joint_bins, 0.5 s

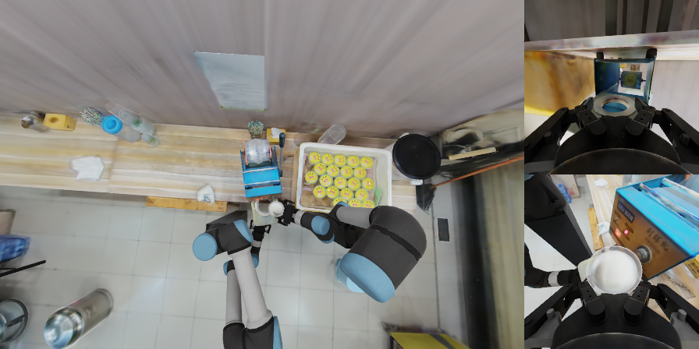R joints -134 -59 151 -219 -74 -20, 152 52 312, 21 61 -76, 95 -32 0, 72. L joints -341 -9 131 -118 -56 -2, 86 143 114, 97 -25 6, 25 97 0, 82. Camera 215 137 1280, 15 1 -99, 0 -100 -1

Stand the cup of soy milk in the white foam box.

96 102 135 179 163 59 215 116 126 122 136 116 129 254
